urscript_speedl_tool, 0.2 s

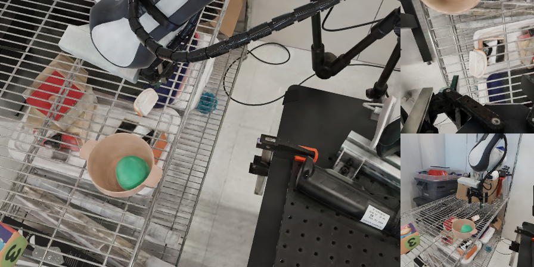R -118 756 551, -2 100 1, -88 -2 47, 88. Camera 852, 0 87 49, 100 0 0

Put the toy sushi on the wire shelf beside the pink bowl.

speedl(in_tool([0.000, 0.000, 0.000, 0.00, 0.00, 0.00]), a=5)
rq_move(1)
